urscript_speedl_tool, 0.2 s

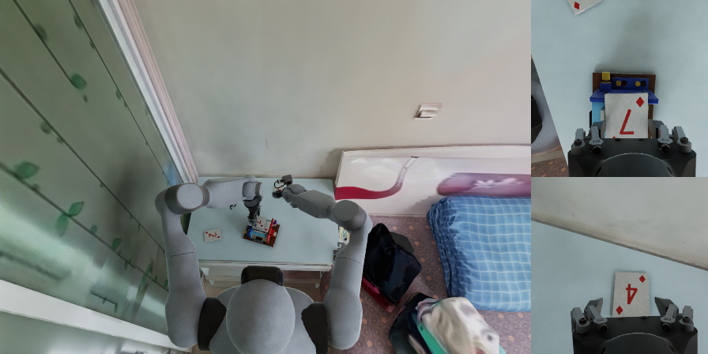R 61 1348 822, -17 81 56, 95 -2 32, 76. L -64 1278 612, 9 100 -3, 23 0 97, 60. Camera 1396, -1 83 56, 100 2 0

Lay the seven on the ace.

speedl(in_tool([-0.011, 0.013, 0.028, -0.04, 0.00, 0.08]), a=5) # right
rq_move(39) # right
speedl(in_tool([-0.035, -0.006, 0.005, 0.01, 0.00, 0.09]), a=5) # left
rq_move(125) # left
